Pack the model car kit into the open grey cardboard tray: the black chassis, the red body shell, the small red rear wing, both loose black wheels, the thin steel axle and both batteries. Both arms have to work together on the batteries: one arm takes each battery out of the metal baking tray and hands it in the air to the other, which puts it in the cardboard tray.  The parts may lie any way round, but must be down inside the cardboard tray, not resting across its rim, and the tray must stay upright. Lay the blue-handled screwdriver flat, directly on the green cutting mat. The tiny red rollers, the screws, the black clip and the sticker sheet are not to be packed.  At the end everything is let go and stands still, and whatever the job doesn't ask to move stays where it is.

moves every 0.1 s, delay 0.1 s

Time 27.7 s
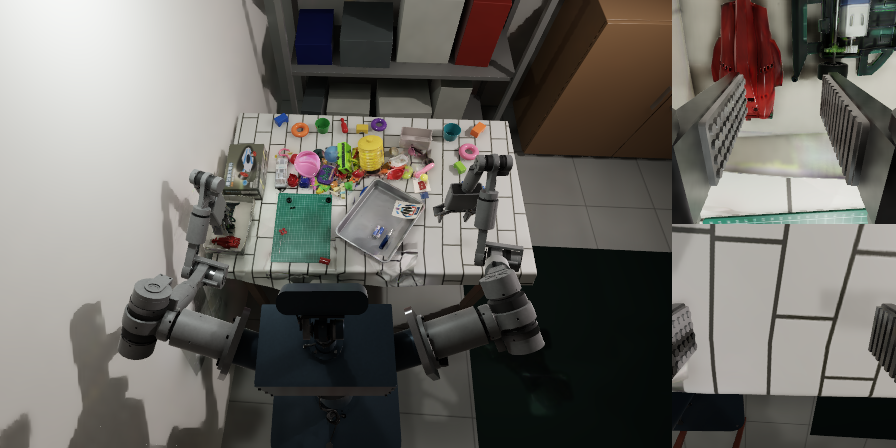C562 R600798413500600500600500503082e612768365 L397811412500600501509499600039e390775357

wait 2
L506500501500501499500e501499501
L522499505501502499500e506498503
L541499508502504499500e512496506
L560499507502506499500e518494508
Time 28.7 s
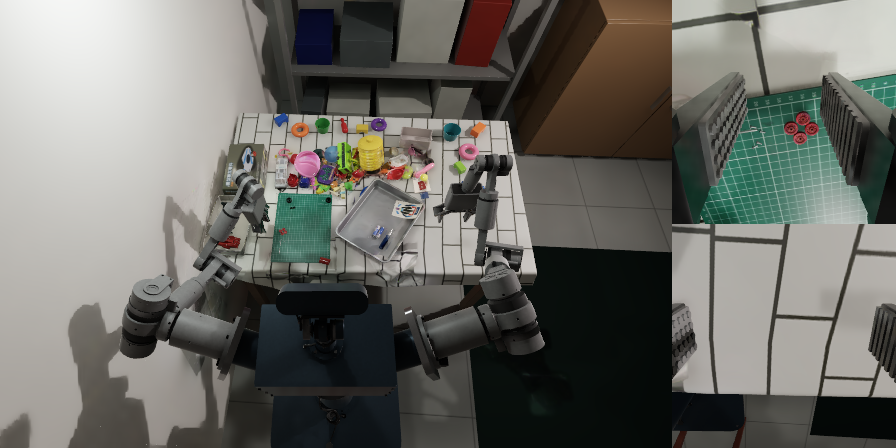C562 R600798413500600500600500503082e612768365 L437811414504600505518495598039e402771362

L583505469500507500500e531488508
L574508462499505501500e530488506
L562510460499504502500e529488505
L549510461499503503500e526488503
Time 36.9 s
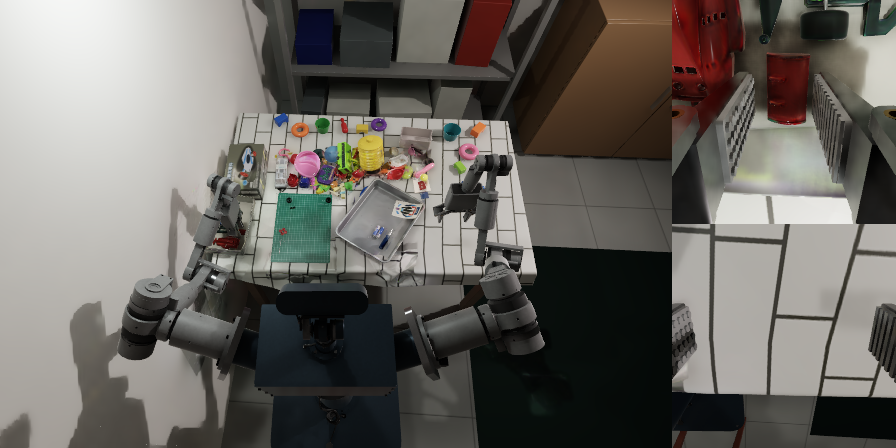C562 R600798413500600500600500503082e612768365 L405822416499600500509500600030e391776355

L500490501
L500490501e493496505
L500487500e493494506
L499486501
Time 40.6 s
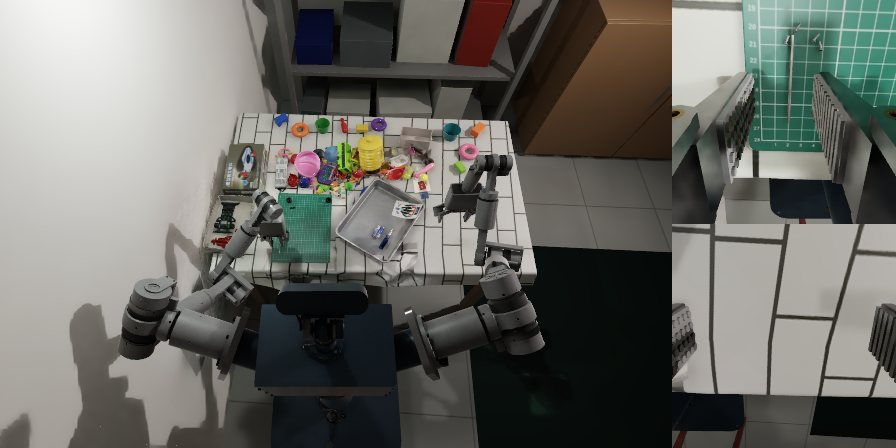C562 R600798413500600500600500503082e612768365 L444818400500600501600500500030e411778351

hold
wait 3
L500506500500501500482
L500512500500501500482
L500514499500501500490
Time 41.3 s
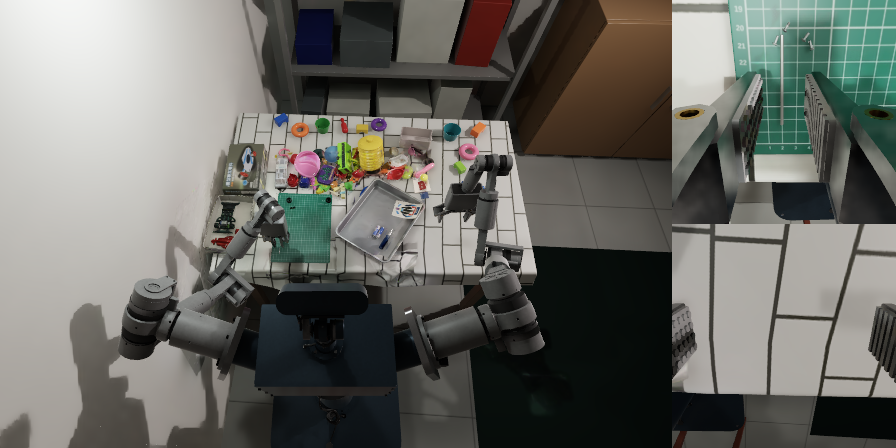C562 R600798413500600500600500503082e612768365 L445820400500600501600500497015e410778351

L500513499e480499505
L500511499e476497508
L496507501
L498504501
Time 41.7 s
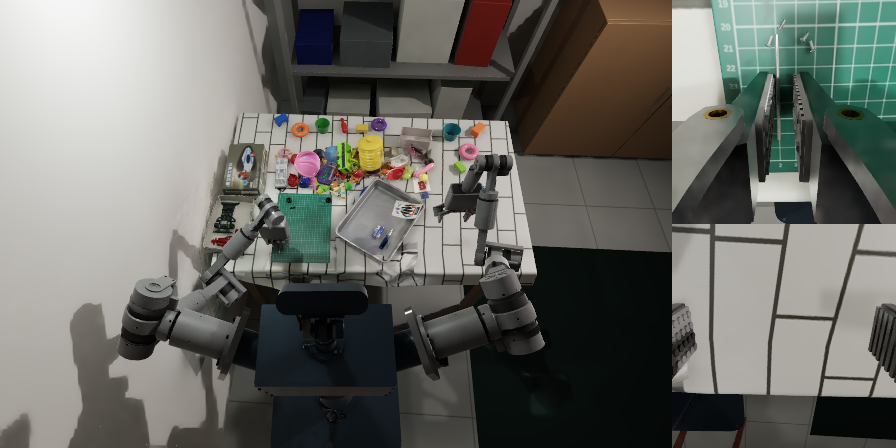C562 R600798413500600500600500503082e612768365 L446825400500600501600500496010e404778351

L499504500
L500503500500500500496e489497506
Le490496507
L498500501
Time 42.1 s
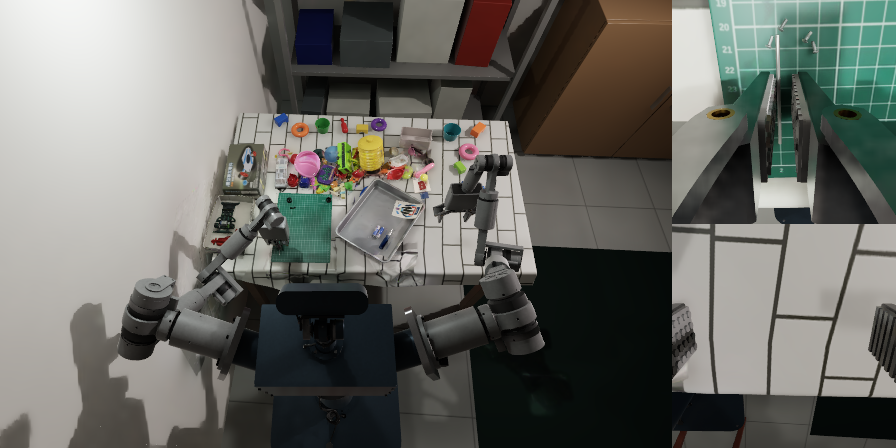C562 R600798413500600500600500503082e612768365 L446826400501600501600499496004e402778352

L500500500500500500505
L499501499500500500505
L500500499500500500505
L500494500500500500505
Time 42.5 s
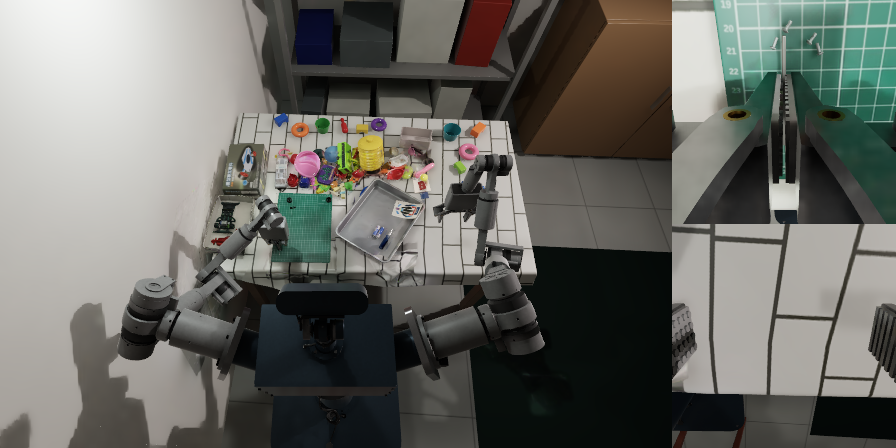C562 R600798413500600500600500503082e612768365 L445826400501600502600500496001e401777353

L500488500499500500505
L501486501
L501486501e491491513
L500486501e488490514
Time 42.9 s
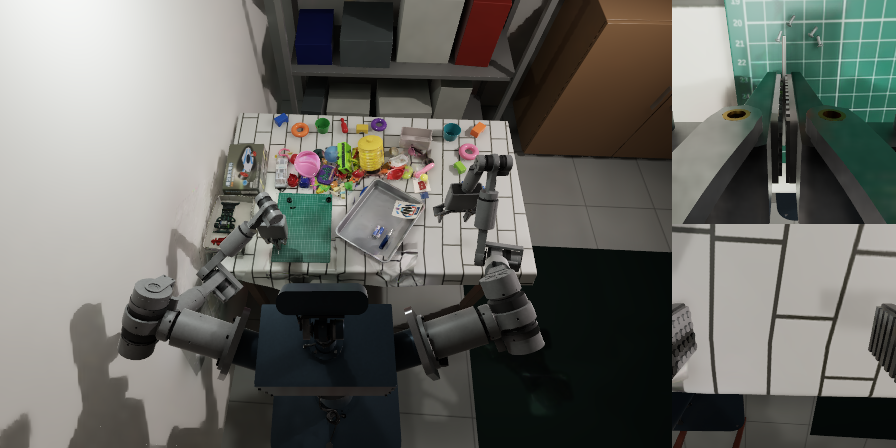C562 R600798413500600500600500503082e612768365 L445822399500600500600500496001e402776355

L498485503
L500491501
L500498501
Le494498503
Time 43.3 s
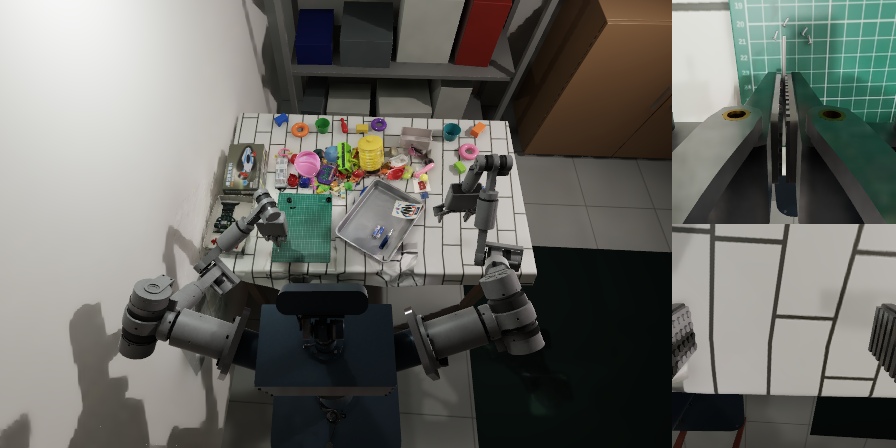C562 R600798413500600500600500503082e612768365 L445818400500600500600500495001e400773358

Le495498503
hold
hold
hold
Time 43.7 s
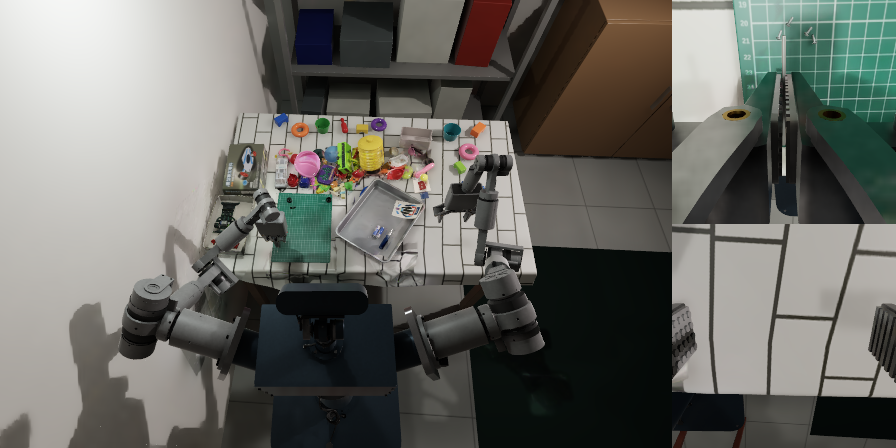C562 R600798413500600500600500503082e612768365 L445818400500600500600500496001e399773359

hold
L498498504501500500500e500499501
L492495517502500500500e500498503
L483491532503499499500e501496506
L473488542504498499500e502494508
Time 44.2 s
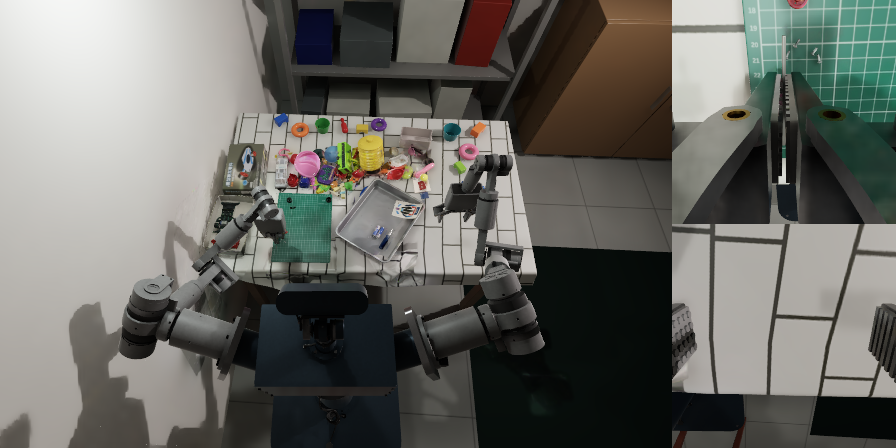C562 R600798413500600500600500503082e612768365 L443816405500600503600500496001e399772360

L465487546504498500500e503493510
L459487545e504491511
L456489539e504490512
L456493531500500500500e504491511
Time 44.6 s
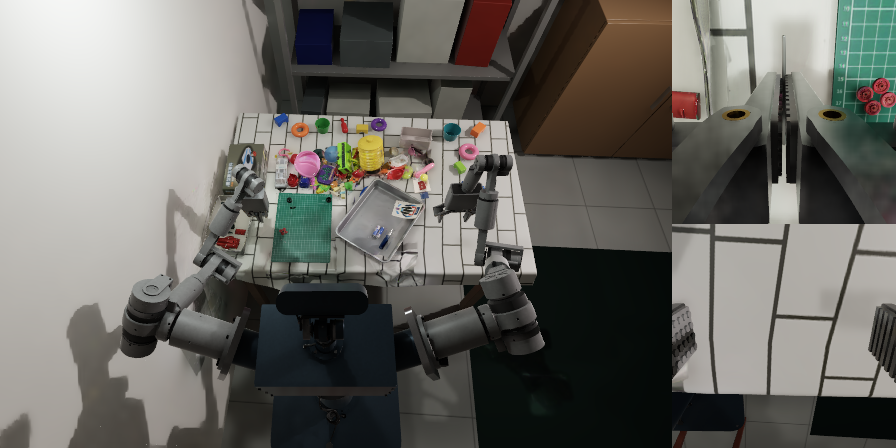C562 R600798413500600500600500503082e612768365 L426811424500600507600500497001e400769364

L459498523498502500500e505491510
L465501514496502500500e505491510
L473502507496502499500e504492508
L481503504497502499500e503495506
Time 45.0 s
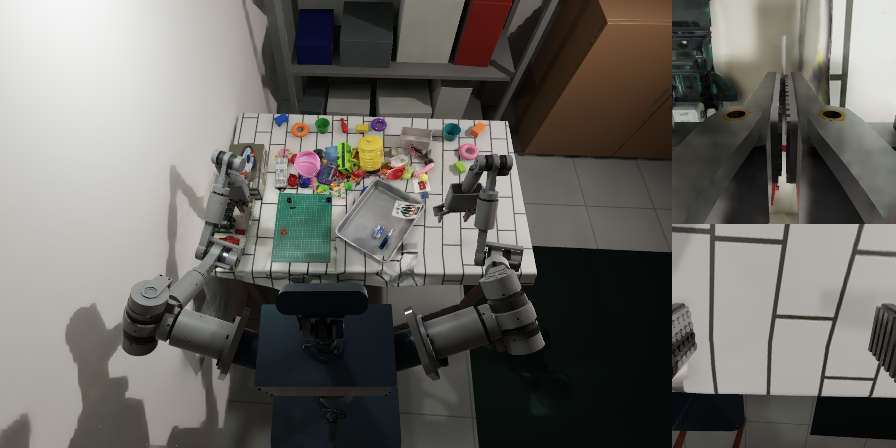C562 R600798413500600500600500503082e612768365 L408810433499600503600501493001e402765368

L490502502498501499500e502497503
L497500500e501499501
hold
hold
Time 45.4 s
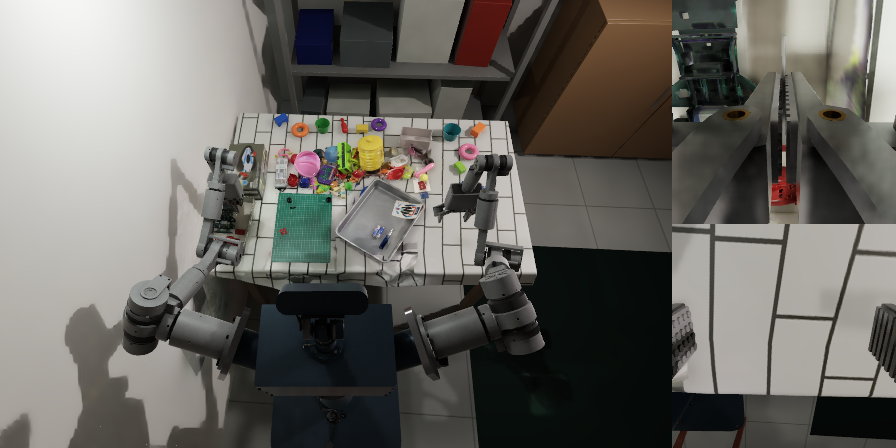C562 R600798413500600500600500503082e612768365 L404811433500600501600500492001e403764369

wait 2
L501505503
L501510506
L500512506
L500512506
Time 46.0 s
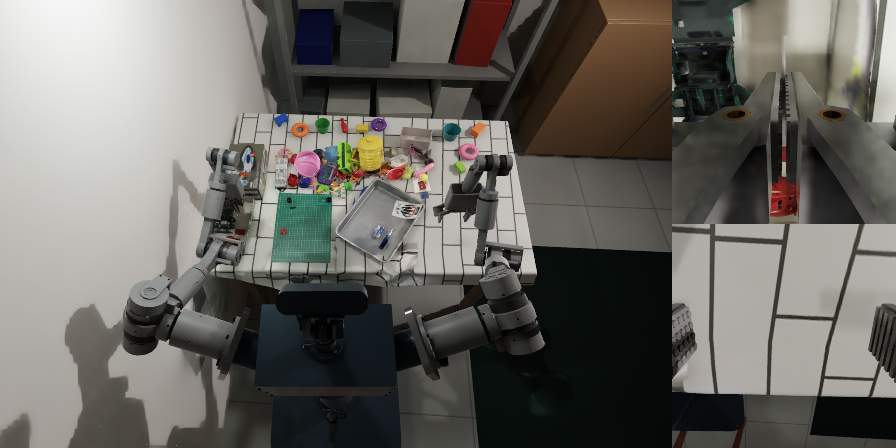C562 R600798413500600500600500503082e612768365 L404814435500600501600500492001e403764369

L500512506
L500512506
L500512505e492500500
L500509504e491500500
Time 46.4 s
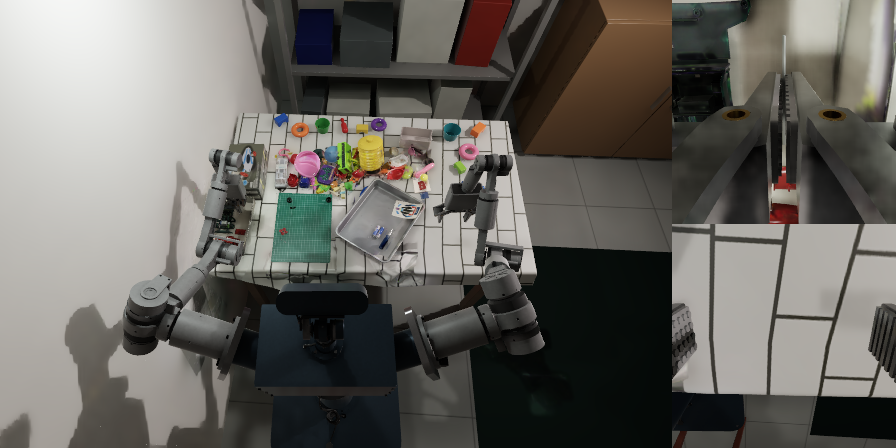C562 R600798413500600500600500503082e612768365 L405819438500600501600500492001e402764370

L498510502
L499513500
L500510499
L500506499
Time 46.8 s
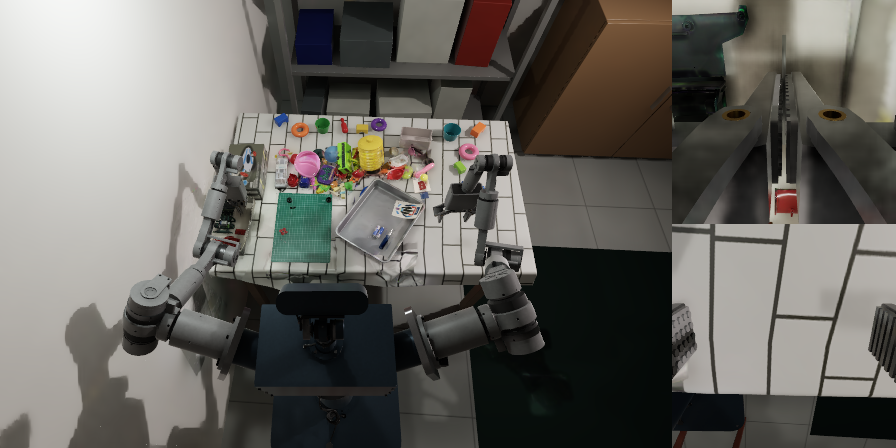C562 R600798413500600500600500503082e612768365 L404823439500600501600500492001e400764369

L500503500500500500511
L500501500500500500511
L500500500500500500508
hold
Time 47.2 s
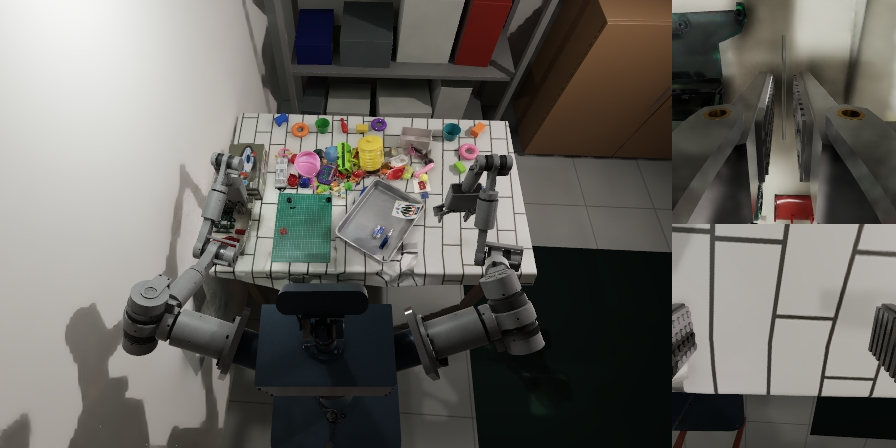C562 R600798413500600500600500503082e612768365 L404825439500600501600500492010e400765369

hold
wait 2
L500494499
L500488499
L500487500
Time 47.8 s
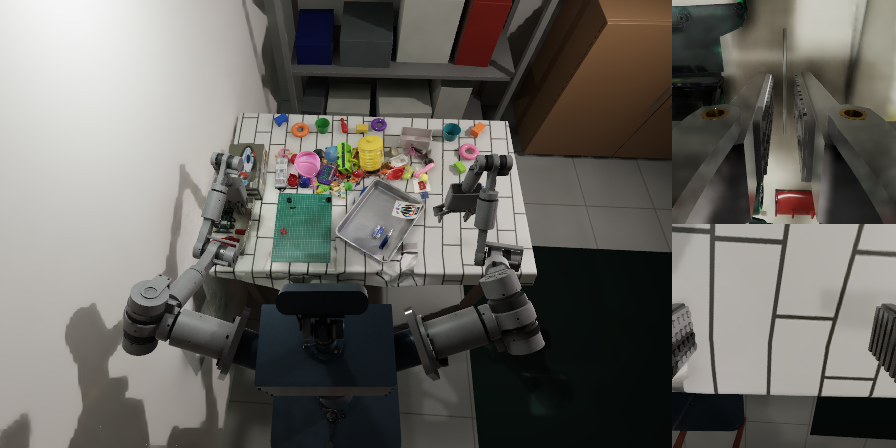C562 R600798413500600500600500503082e612768365 L404824438500600500600500491011e400764369

L500486500e493496504
L500490500e493497503
L498491498500500501528
L499489495500500500528
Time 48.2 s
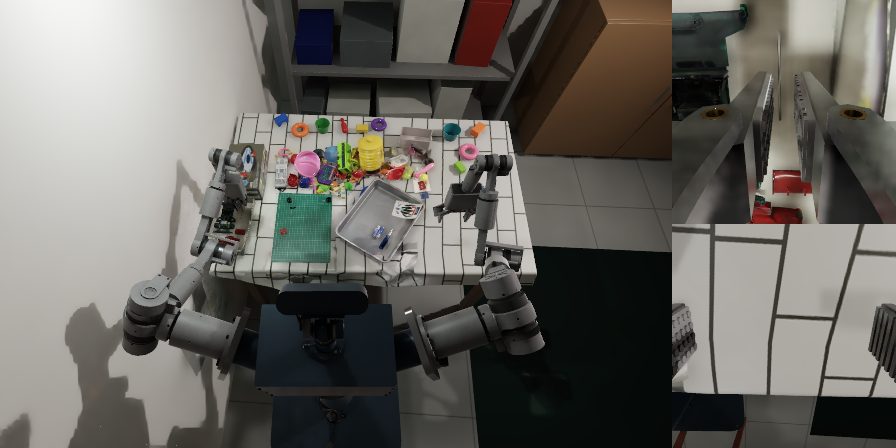C562 R600798413500600500600500503082e612768365 L405818438500600501600500491015e399763370

L499488494500500500520
L499488494
L500488494
L500488494
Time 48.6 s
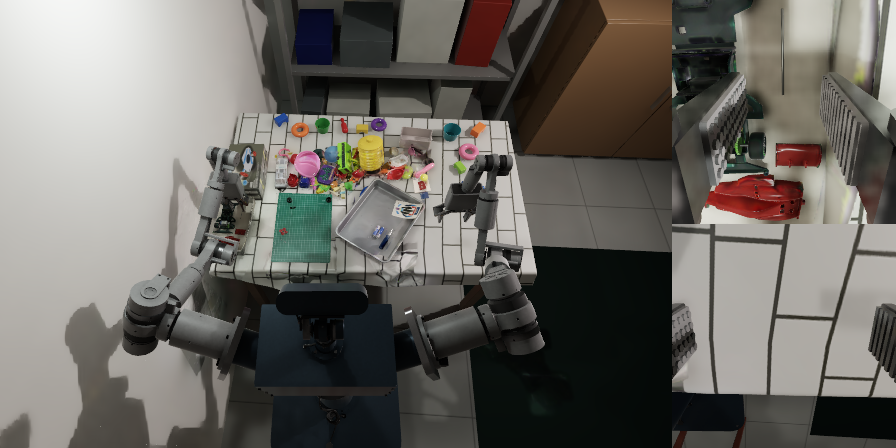C562 R600798413500600500600500503082e612768365 L404813435500600500600500491038e399763370

L499488494
L500490495e493500500
L500496498e493500500
L498500500
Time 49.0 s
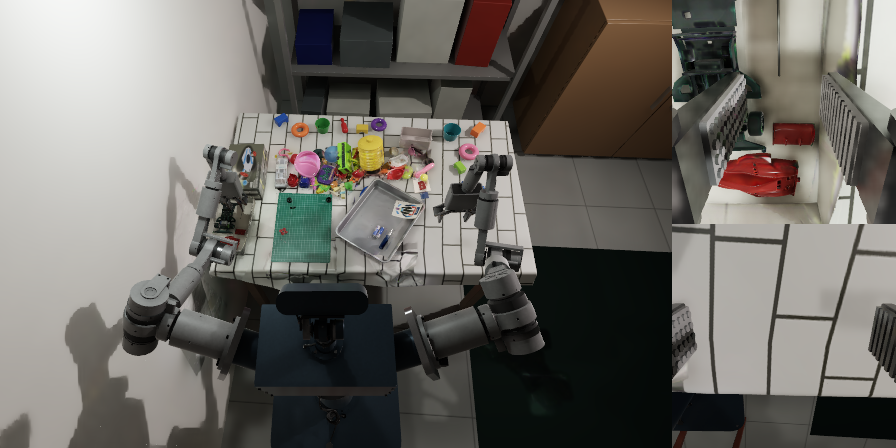C562 R600798413500600500600500503082e612768365 L404808433500600501600500491038e398763371

hold
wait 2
L506501504e504499501
L524503514502498499500e516494505
L544505525503496498500e529489508
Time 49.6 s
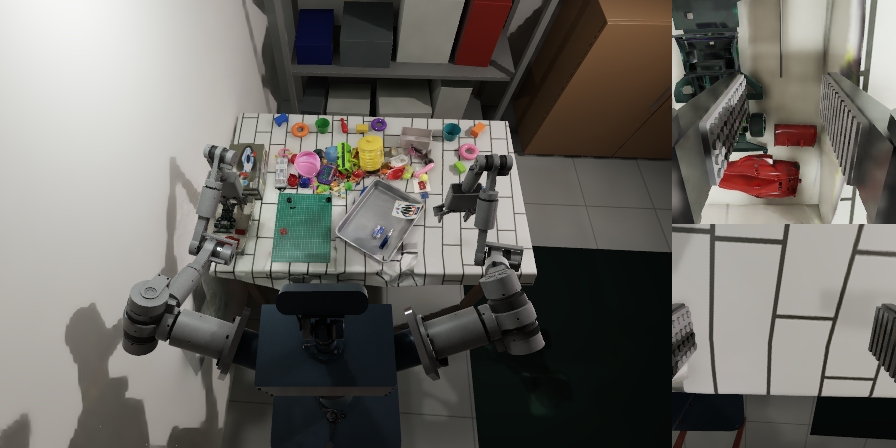C562 R600798413500600500600500503082e612768365 L406809434500600501600500493038e399762371

L561507529503496499500e540483511
L570506529504496500500e545479510
L571505525504497500500e546477507
L565503518504499500500e542477505
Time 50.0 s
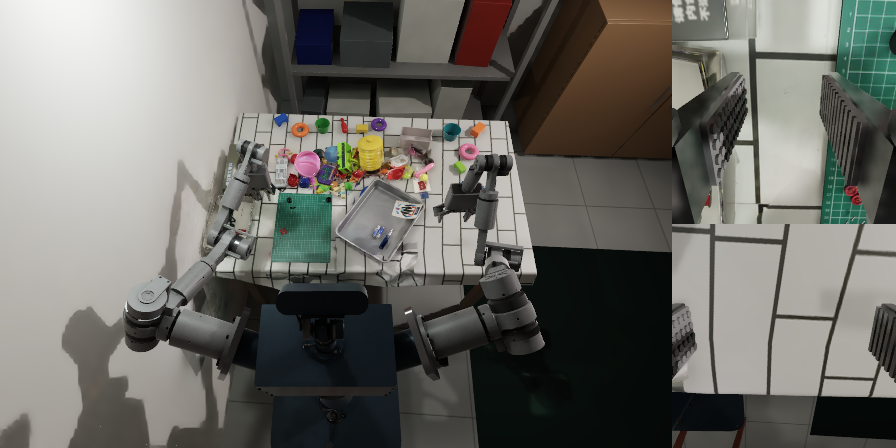C562 R600798413500600500600500503082e612768365 L432812447501600507600499500038e415755375

L553501511503500501500e533481502
L532500506e520487501
L512499502e507496500
L502499500
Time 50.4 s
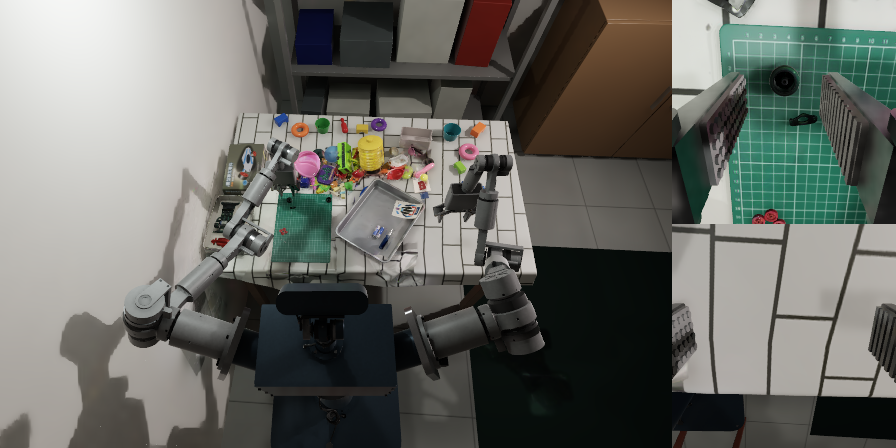C562 R600798413500600500600500503082e612768365 L451813452500599511600500500038e427748376

hold
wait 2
L500506500
L500512500
L499514499
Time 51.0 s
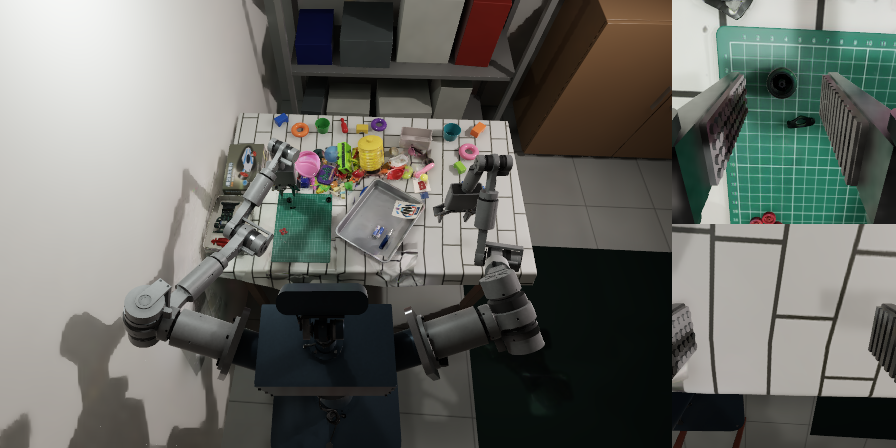C562 R600798413500600500600500503082e612768365 L451814452500599511600500500038e427748376

L499514499
L499514499
L500514499e492506498
L500514499e491506499
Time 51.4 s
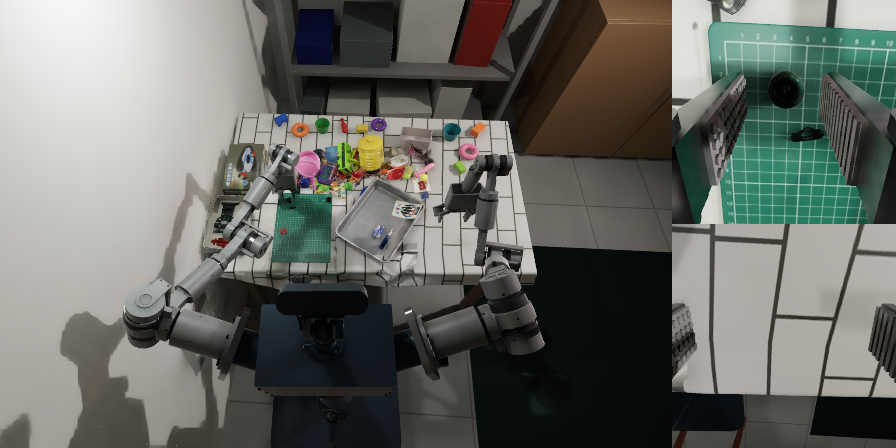C562 R600798413500600500600500503082e612768365 L451820452501599511600499500038e427750375

L497510500
L498507500
L499505500
L500502500501500500495
